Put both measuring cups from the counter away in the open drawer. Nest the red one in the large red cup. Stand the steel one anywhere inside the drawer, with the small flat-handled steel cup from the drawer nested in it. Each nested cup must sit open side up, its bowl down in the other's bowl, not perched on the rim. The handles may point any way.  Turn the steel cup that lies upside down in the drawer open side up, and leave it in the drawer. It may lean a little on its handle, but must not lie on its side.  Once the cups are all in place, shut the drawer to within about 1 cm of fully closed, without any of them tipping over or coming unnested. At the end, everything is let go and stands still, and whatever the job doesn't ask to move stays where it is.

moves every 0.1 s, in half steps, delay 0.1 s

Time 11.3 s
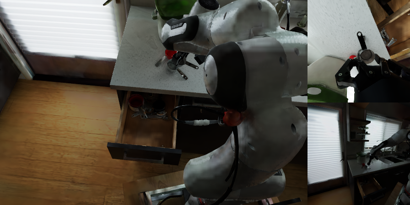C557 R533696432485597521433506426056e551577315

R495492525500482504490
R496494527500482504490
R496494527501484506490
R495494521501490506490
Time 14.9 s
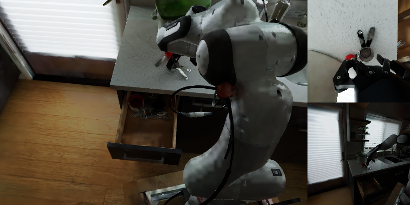C557 R526712442480596519446505416081e551585333

R501516502500504500500
R500520500
R499520503501502502500
R497520504
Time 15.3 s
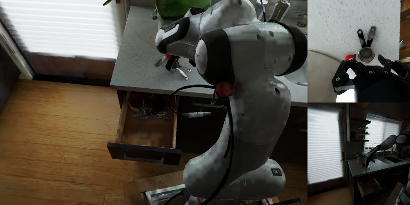C557 R526714442481596519445506417080e551586334

R495518503502500504500
R492514502
R494508501
R493502499
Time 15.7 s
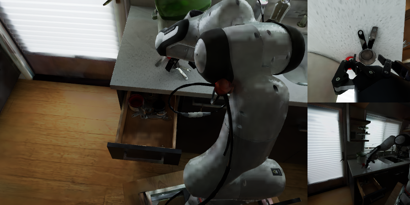C557 R526716443481596520445507417080e551587335

R493498499
R493498499
R493498499
R496498500
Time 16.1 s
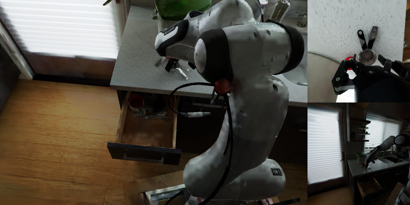C557 R525717443481596520444506417080e551587336

hold
hold
hold
hold
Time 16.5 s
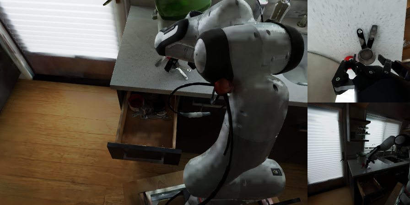C557 R525717443480596520445506417080e551587336

hold
hold
hold
hold
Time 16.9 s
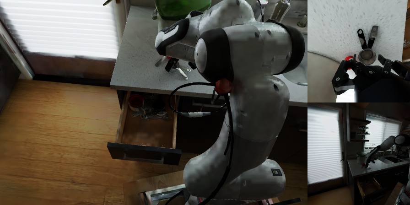C557 R525717443479596520445506417080e551587336

R499500498500500500460
R499500498500500500460
R500500500500500500460
R500500500500500500460
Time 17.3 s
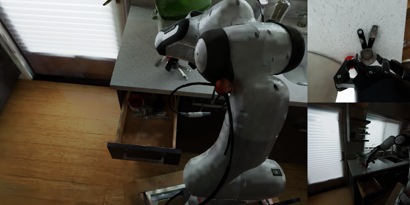C557 R525717443479596520445506417065e551587336

R500500500500500500460
R500500500500500500460
R500502500500500500460
hold
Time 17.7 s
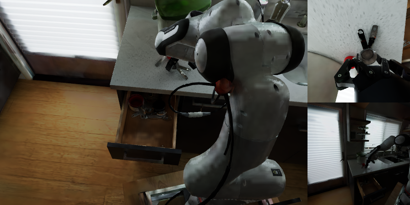C557 R525717443479596520445506417062e551587335

R487466479498498496490
R474430462496496493490
R460424437495494489490
R451428415493494486490
R455446406495496485490
R460470397495498485490
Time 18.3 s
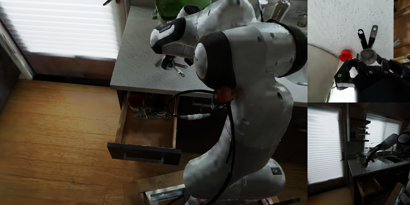C557 R518709439481596519449507414062e549584329

R463484394493498486490
R462492392492498484490
R476492416494500487490
R474490417496500487490
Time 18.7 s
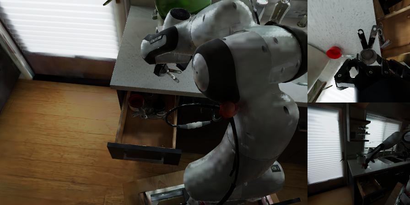C557 R510707426485598516453507412062e547580322

R473490415496500487490
R466490405495500485490
R475488423496500488490
R474486421496500488490
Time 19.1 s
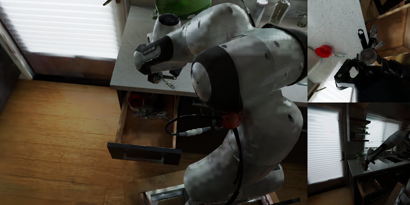C557 R504708417489599513456507410062e545578317

R474488417497500486490
R468488409496500484490
R476488425498502487490
R475488423498500487490
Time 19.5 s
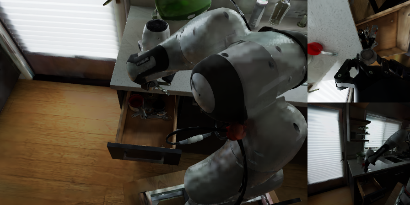C557 R497708407493599511459507409062e544577312

R476488420497500486490
R471490411496500484490
R480488429500500487490
R478492428500500487490
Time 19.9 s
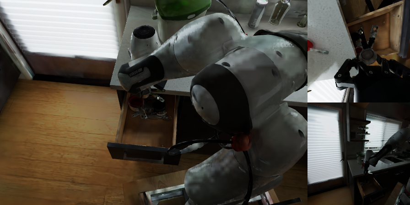C557 R491708397496600509462507408062e543576308

R479498426499500485490
R478502424499500485490
R475518423499500485490
R476532425499498485490
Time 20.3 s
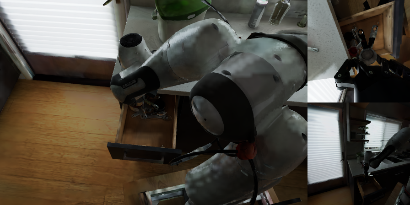C557 R484709387500600507465506406062e542576306

R482534437499500485490
R487552451499500485490
R489568461500500487490
R490578467501500488490
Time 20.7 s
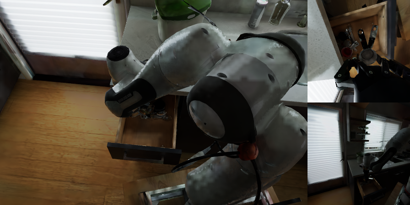C557 R480715378506600506469507405062e540576307

R487590475500502491490
R487596478501502493490
R487600482501502493490
R489572492
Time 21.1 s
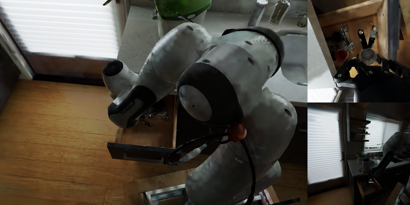C557 R479727373510599504471507405062e536580316

R490574498
R491578504503502496490
R491584504504502496490
R493572504503502496490
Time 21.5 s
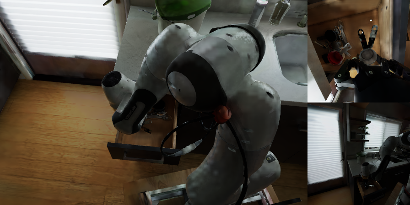C557 R478738371511599504472507404062e532585325

R494566505503504496490
R496556509504504496490
R498550510507504496490
R498544510507504496490
